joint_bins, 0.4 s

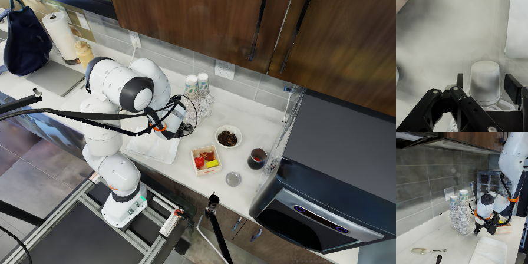R joints -6 11 2 -149 -98 165 78, 442 -13 38, 34 -27 -90, -17 92 -34, 58. Camera -139 -475 1106, 47 31 -82, 56 -83 0

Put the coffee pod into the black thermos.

128 129 128 129 127 128 129 169
